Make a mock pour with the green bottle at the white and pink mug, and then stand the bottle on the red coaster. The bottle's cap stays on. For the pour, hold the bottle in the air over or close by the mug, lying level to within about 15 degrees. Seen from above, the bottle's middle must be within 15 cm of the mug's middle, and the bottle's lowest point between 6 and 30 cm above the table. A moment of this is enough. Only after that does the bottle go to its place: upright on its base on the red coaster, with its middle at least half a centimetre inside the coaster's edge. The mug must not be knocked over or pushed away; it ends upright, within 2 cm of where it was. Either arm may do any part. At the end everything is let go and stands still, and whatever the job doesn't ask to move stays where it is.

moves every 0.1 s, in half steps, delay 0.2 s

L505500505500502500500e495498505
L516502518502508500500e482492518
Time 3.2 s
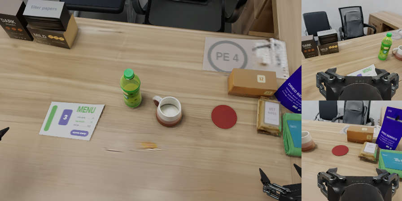C566 R593701289489558581599502513103e573655141 L400662311540556573587502451104e388635170

L535506536504516498500e462484537
L548512551505522495500e446476557
L564518563505528495500e437468578
L579526567505532495500e431462597
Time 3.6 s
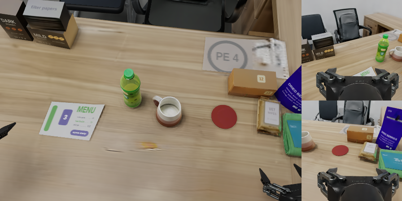C566 R593701289489558581599502513103e573655141 L407662318548553570581503442104e381632178

L591534570505534493500e433458615
L598544565503534492500e439456628
L602550560501534492500e449454641
L603556552501532492500e463456647
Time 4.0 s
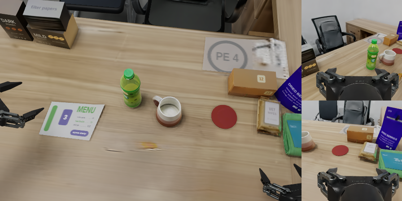C566 R593701289489558581599502513103e573655141 L430668334569546556562503421104e368623203

L602562544499528494500e477458648
L597568535498526496500e491462646
L590566527500524496500e505466640
L577564519500520498500e515474625
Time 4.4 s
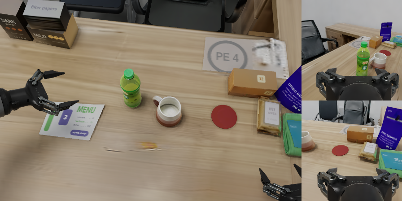C566 R593701289489558581599502513103e573655141 L450678342581542542546501411104e364615229

L566558512498518500500e521478608
L550542512500514500500e523480590
L535532510502508500500e520488566
L517524504500504500500e512494537
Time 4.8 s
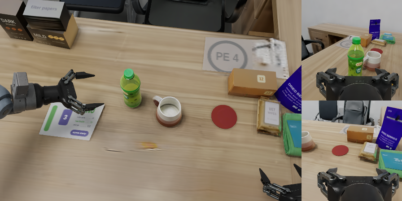C566 R593701289489558581599502513103e573655141 L466689345586540530533501405104e366610252

L506510503e506498515
L498504502
hold
hold
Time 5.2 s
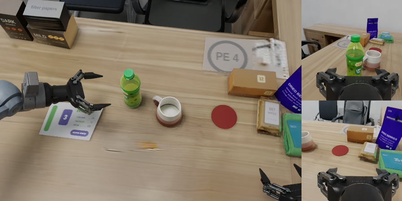C566 R593701289489558581599502513103e573655141 L467691345587540529531500405104e369609259

hold
L521510508
L542520515
L558528517
L559530519
L544524513
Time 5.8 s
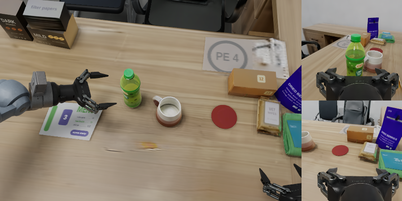C566 R593701289489558581599502513103e573655141 L474694348587540529532501405104e371609264

L540522513
L545524519
L546522515
L533518510
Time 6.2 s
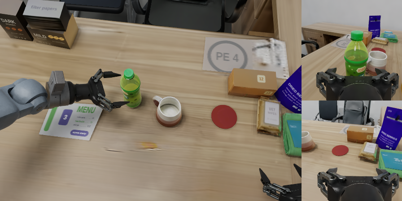C566 R593701289489558581599502513103e573655141 L485700351587540529531500405104e377610275

L515510506500500502460
L504502503500500502460
L498500502500500500460
L498500502500500500460
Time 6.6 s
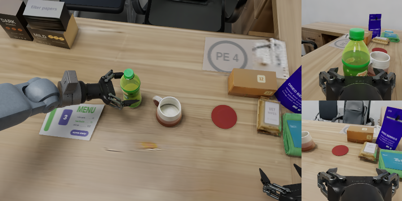C566 R593701289489558581599502513103e573655141 L488701352587541529531500405070e379611279

L500500502500500500460
L500500500500500500460
L500500500500500500460
L500500500500500500460
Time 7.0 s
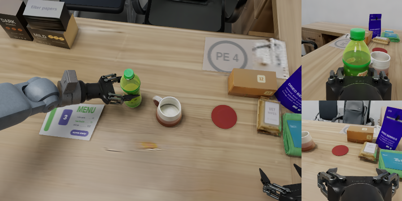C566 R593701289489558581599502513103e573655141 L488701353587541529531501405060e379611279

L500482500
L500464500
L506440499
L512426497
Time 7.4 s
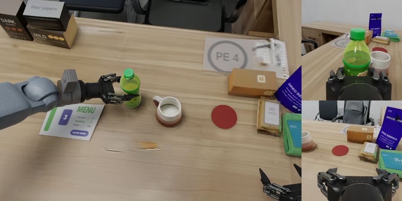C566 R593701289489558581599502513103e573655141 L488699353586542529531500405060e378610277

L517422494
L521426491
L515454492
L509478495
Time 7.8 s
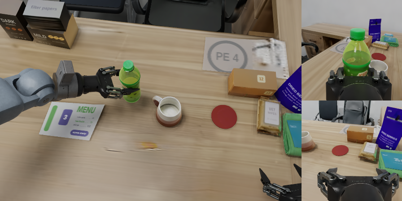C566 R593701289489558581599502513103e573655141 L490686352586542529531500405060e376607273

L502494498
L502494498
L502494498
L502494498
L502496500
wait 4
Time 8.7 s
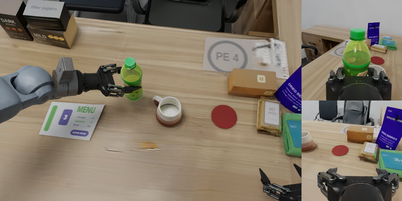C566 R593701289489558581599502513103e573655141 L490684351587541529531500405060e375605272

L515488506508502503490
L530476513517504508490
L546468517526508511490
L551470518530510515490
L549476518532510516490
L546480517532510516490
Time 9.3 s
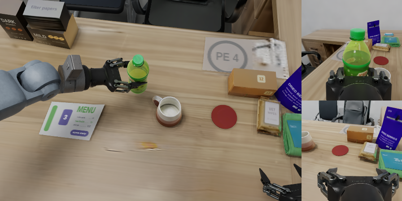C566 R593701289489558581599502513103e573655141 L497679355585543532526519405060e378603275

L542488513532512518490
L538492514532512518490
L534494514532512518490
L530500513532512518490
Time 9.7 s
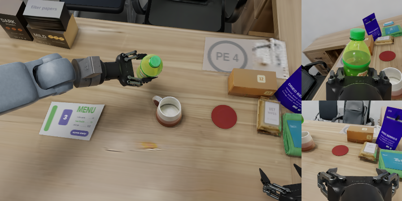C566 R593701289489558581599502513103e573655141 L507676359581545536513547412060e383599282

L526502511533512520490
L523504509531512520490
L521504510531512520490
L519506508531512520490
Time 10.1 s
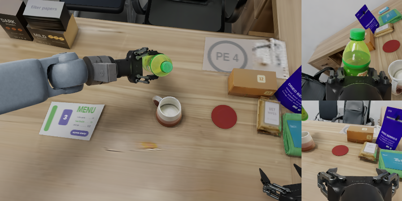C566 R593701289489558581599502513103e573655141 L512677361578548540497566425060e388596286

L515508506531512520490
L515510506531514520490
L511514505529514523490
L509516505529514523490
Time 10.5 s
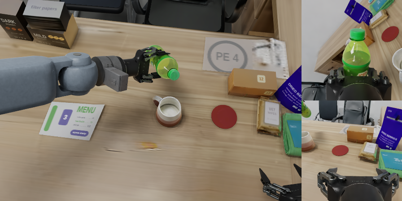C566 R593701289489558581599502513103e573655141 L515679363574551543479579443060e393593290

L507516505529514523490
L506520503529514523490
L504520503529514523490
L504522502527514523490
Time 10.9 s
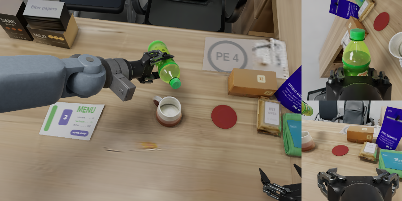C566 R593701289489558581599502513103e573655141 L516682363570554547460584463060e397590293

L502512502516508514490
L502510502513508510490
L500512504516508512490
L500514504516508512490
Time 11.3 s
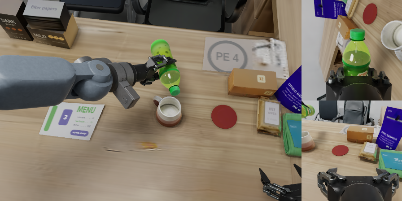C566 R593701289489558581599502513103e573655141 L517686363568556548449583477060e402588296

L500508504511506509490
L500508502509504507490
L500508504511504509490
L500508502511506509490
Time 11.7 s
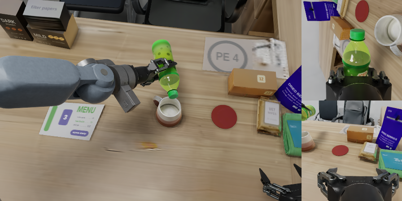C566 R593701289489558581599502513103e573655141 L517688364566556550442580485060e404587297

L500508502509506509490
L500504504507504505490
hold
L498498504
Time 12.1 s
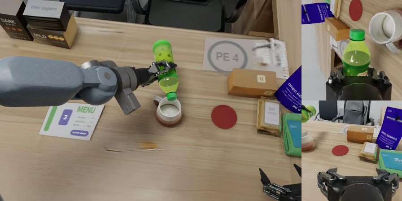C566 R593701289489558581599502513103e573655141 L517690363565557550438578491060e406586298

L499498506
L499496506
L498498504
hold
hold
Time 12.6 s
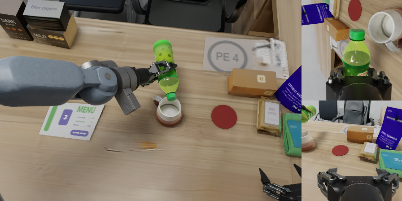C566 R593701289489558581599502513103e573655141 L517689363565557550438578491060e406586298

hold
L500494500495496495490
L502488500488494487490
L504482498482492482490
L504480500477488479490
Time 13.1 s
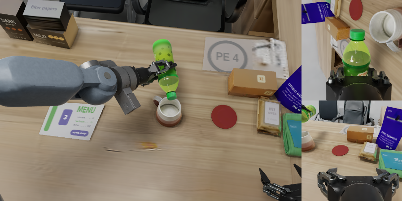C566 R593701289489558581599502513103e573655141 L517688363566556549442580487060e405587297

L506476499475488477490
L509476495473488477490
L511476495471488477490
L515476492471490475490
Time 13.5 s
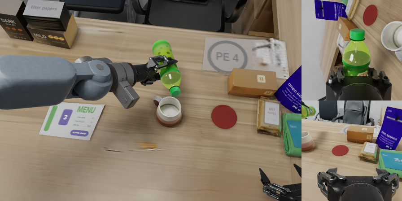C566 R593701289489558581599502513103e573655141 L518683363572554545459584465060e400590295

L519478492469490478490
L521480491469490478490
L529478488469490478490
L529482486467490480490
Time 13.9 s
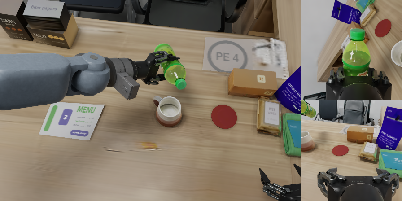C566 R593701289489558581599502513103e573655141 L522679361577551539474580447060e398592294

L536482480467492480490
L540480479467492480490
L547484474468492482490
L551486474468492482490
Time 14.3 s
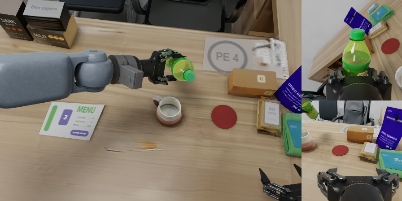C566 R593701289489558581599502513103e573655141 L528676358581549534490567427060e398595295

L557490469466494482490
L559494469466494482490
L563496468466494484490
L566498466466494486490
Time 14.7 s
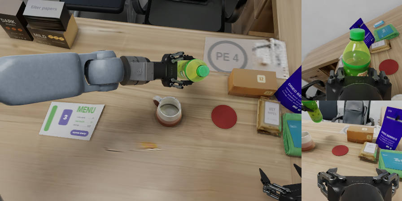C566 R593701289489558581599502513103e573655141 L539674353585545527503548412060e402599299

L544498477479498490490
L544502477481498492490
L553504475474494489490
L556502467477498491490
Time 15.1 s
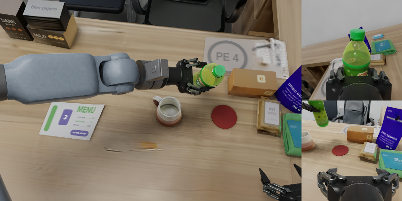C566 R593701289489558581599502513103e573655141 L548675348587544523509530405060e407603303

L553512471479498492490
L557518473479498492490
L564524464477498491490
L540512479487498493490
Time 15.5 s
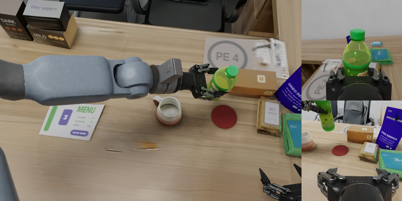C566 R593701289489558581599502513103e573655141 L562678341589542517513511401060e414608307

L531526486491500495490
L533540488491498495490
L534552480490498497490
L524540485492500497490
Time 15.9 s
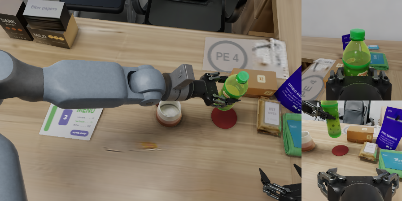C566 R593701289489558581599502513103e573655141 L569685337590541515515504401060e420614310

L513532494
L506530497
L503526496e517500504
L503520496e517494506
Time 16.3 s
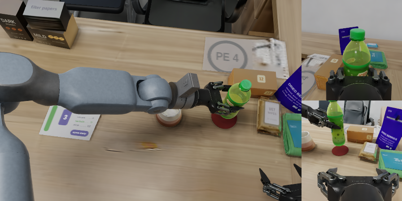C566 R593701289489558581599502513103e573655141 L571692337590541514515501401060e425618311

L504514500
L502510500
L502508498
L503508496
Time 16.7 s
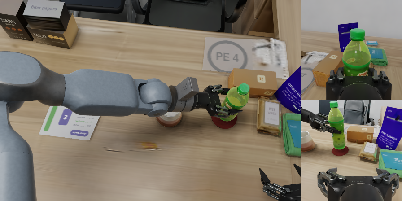C566 R593701289489558581599502513103e573655141 L571696337590541514515501401060e427619312

L503508496e515490504
L503508496e515488504
L502506498
hold
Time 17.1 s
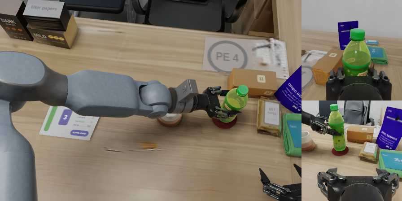C566 R593701289489558581599502513103e573655141 L571698336590541514515501401060e428618312

L504498498
L504496498
L504496498
L504496498
L503496496
L502498496
hold
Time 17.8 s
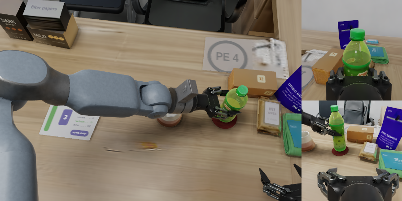C566 R593701289489558581599502513103e573655141 L571698336590540514515501401060e429618312

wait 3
L500504500
L500510500498498500490
L500512500
L500510500
L500506502500500500540
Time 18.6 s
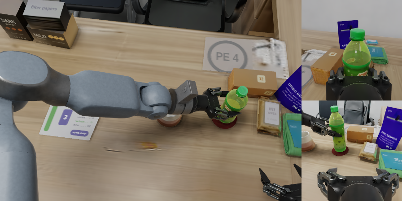C566 R593701289489558581599502513103e573655141 L572700336591540514515500401060e429619312

L498504502500500500540e508492503
L498504502500500500539e508490503
L496506502500500502521
L496506502500500502507
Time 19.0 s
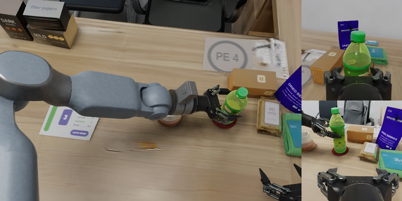C566 R593701289489558581599502513103e573655141 L572699336591539514515500401096e430619312

L498506500
L498506500
L498504500
hold
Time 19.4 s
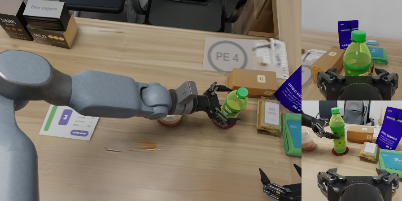C566 R593701289489558581599502513103e573655141 L572700336591540514515500401102e430618312

L479492496
L459482495
L442470491
L440464485
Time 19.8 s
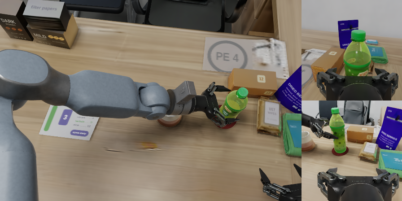C566 R593701289489558581599502513103e573655141 L566698336591540514516500401102e425615311

L452470486
L450466484
L437456481
L440454487
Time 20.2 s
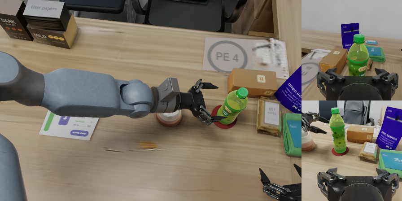C566 R593701289489558581599502513103e573655141 L555691334591540514516500401102e414609307

L454460485
L476478487
L493492493
L501500494
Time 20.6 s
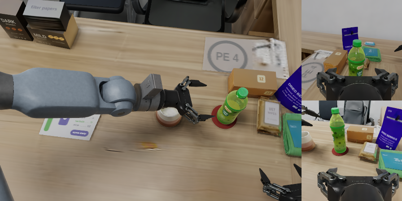C566 R593701289489558581599502513103e573655141 L547684333591540514516500401102e406605303

hold
hold
hold
hold
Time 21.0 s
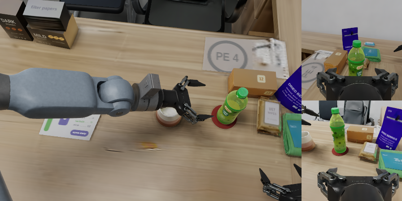C566 R593701289489558581599502513103e573655141 L547684333591540514515500401102e405605302

hold
hold
hold
hold
